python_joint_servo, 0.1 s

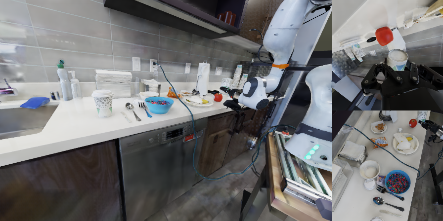R joints 30 13 -47 -162 -154 100 -156, 454 -282 122, 73 -68 3, 63 70 33, 68. Camera 249 741 259, 57 -74 -36, -77 -63 8
arm.servo_j([0.518, 0.231, -0.828, -2.820, -2.684, 1.743, -2.719])
arm.gripper.move(0.068)

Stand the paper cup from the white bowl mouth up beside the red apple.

arm.servo_j([0.509, 0.491, -0.857, -2.789, -2.650, 1.711, -2.714])
arm.gripper.move(0.067)
